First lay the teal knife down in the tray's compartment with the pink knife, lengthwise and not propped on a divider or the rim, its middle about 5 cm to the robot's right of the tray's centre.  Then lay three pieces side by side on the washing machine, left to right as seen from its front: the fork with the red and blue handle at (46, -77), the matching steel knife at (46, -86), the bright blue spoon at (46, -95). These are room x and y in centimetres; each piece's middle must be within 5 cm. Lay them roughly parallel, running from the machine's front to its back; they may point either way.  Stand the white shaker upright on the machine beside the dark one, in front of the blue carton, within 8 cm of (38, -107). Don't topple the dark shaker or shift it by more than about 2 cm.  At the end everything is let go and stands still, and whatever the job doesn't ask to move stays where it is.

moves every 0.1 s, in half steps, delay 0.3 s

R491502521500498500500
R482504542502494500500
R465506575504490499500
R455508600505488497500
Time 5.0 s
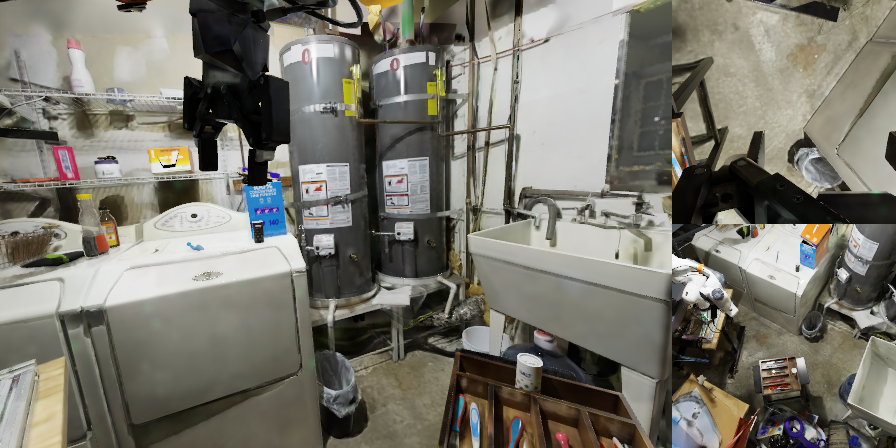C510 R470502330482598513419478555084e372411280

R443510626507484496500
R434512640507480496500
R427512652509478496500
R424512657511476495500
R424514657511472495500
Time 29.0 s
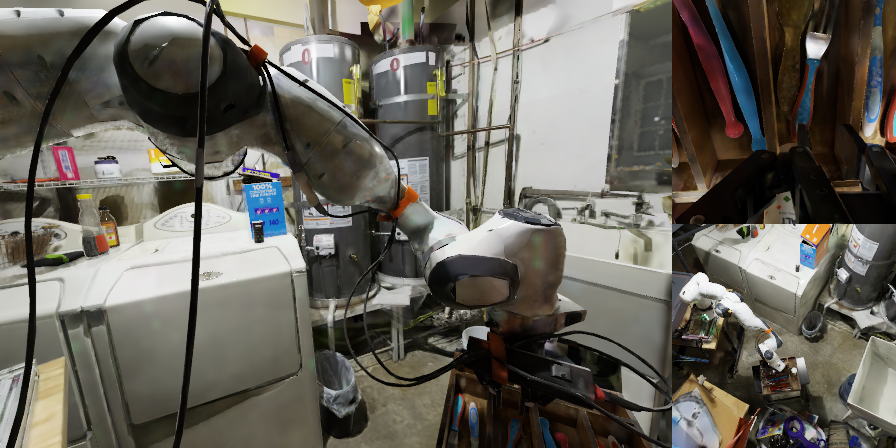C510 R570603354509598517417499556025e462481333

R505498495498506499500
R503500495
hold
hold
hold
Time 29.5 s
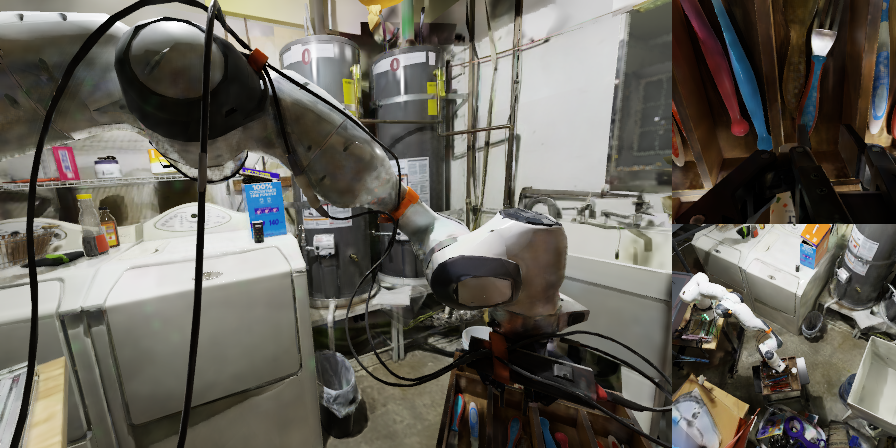C510 R572603354510598516418499557025e462482333

hold
hold
hold
hold
hold
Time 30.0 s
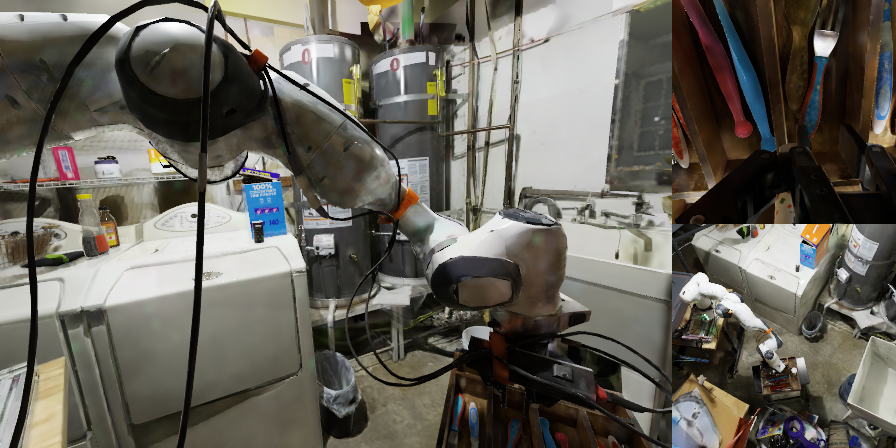C510 R572603354511598515419500558025e462482333

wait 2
R503504503
R507508511502500500500
R511512518504500499500
R516516525505500497500
R517522527507500496500
R519528528509500496500
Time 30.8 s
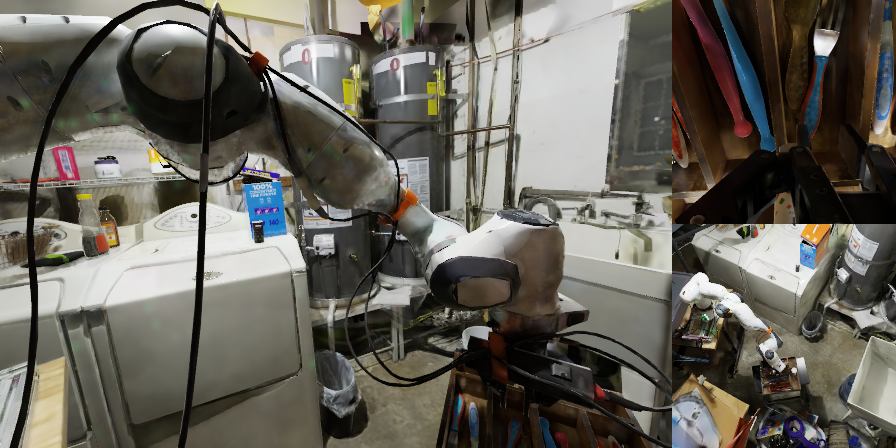C510 R572604354511598515419500558025e462483334

R516532525509500496500
R517534518510500498500
R516528513510500498500
R515524509510502498500
R515516509510502498500
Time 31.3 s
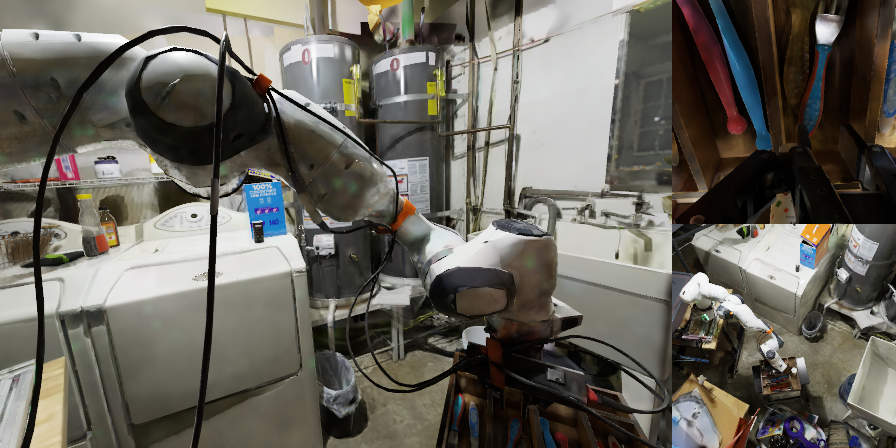C510 R573608357513598515418502558025e462488334

R513512509510502500500
R511510510508502500500
R511510510508502500500
R508510508508500500500
R506510509508500500500
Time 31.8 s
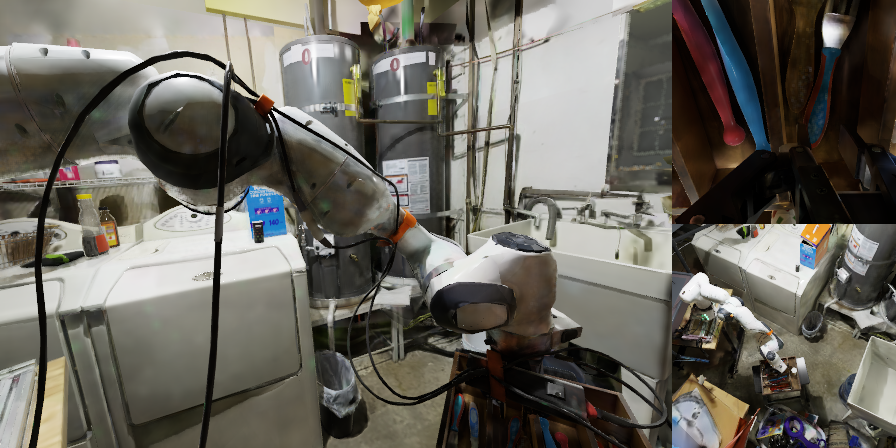C510 R574612357514598516418502558025e462493333

R506510507508500500500
R506510507508500500500
R506510507508500500500
R504510509508500500500
R504510509508502500500
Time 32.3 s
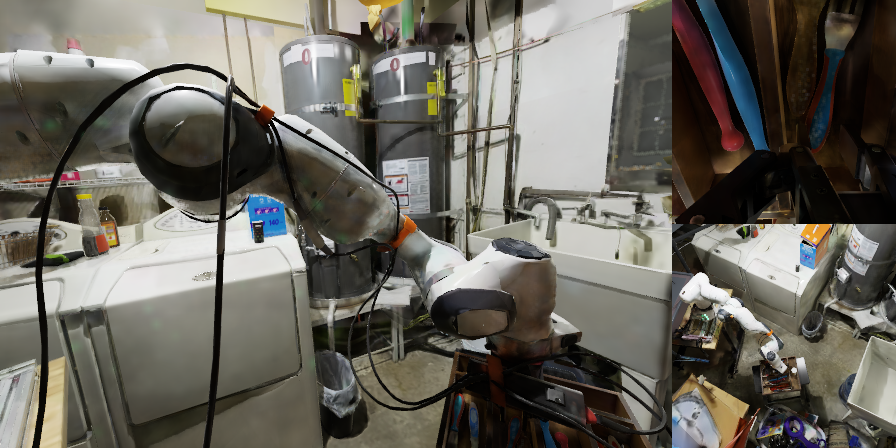C510 R574614358514598516418502558025e462496332

R502508510508502500500
R504506509508502500500
R504502509508502500500
R504502509506500500500
R504502507506500500500
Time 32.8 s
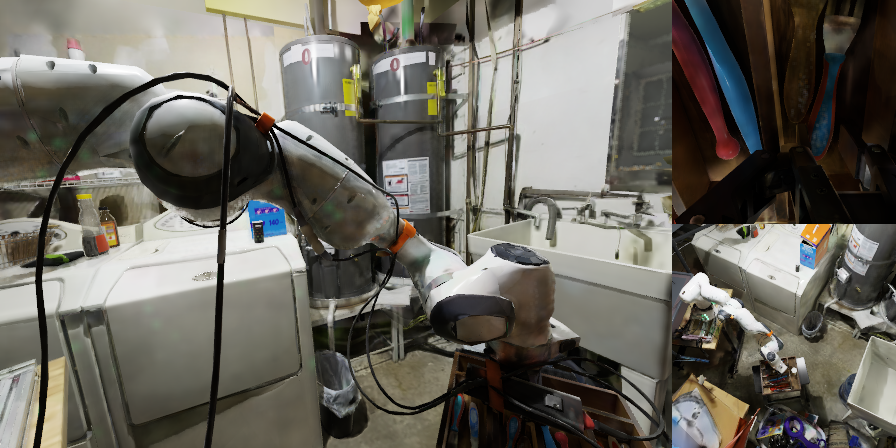C510 R574616358514598517418502558025e462498332

R504502507506500500500
R502502508506502500500
R501502506506500500500
R501502504
hold
hold
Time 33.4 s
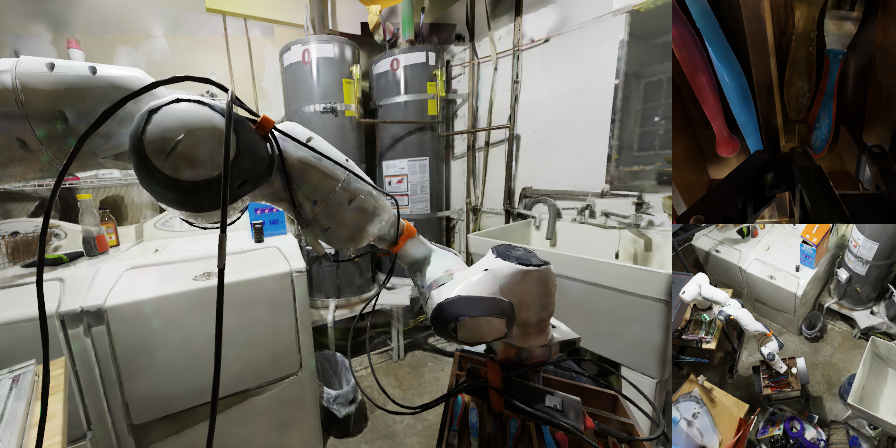C510 R575616358514597518419501558025e462498331

hold
hold
hold
R498502499500500502475
R498502499500500502475
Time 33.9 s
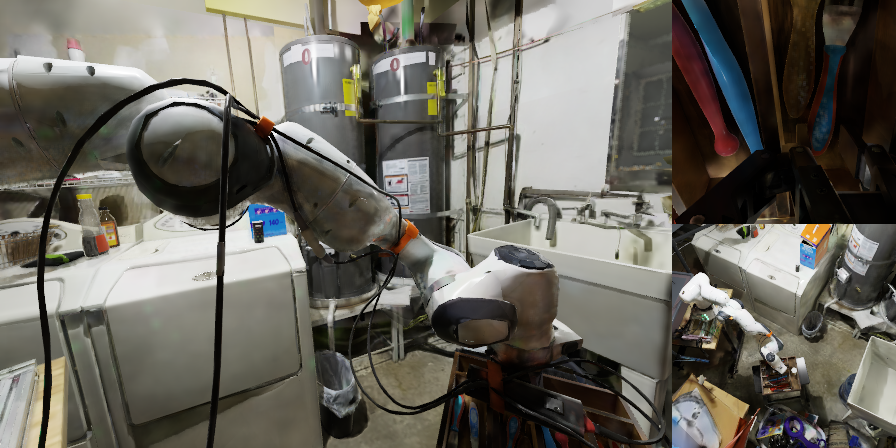C510 R575616359514597519419500559025e463499331

R498500499500500502477
R498500500500500502482
R498500500500500500482
R498500500500500500482
hold
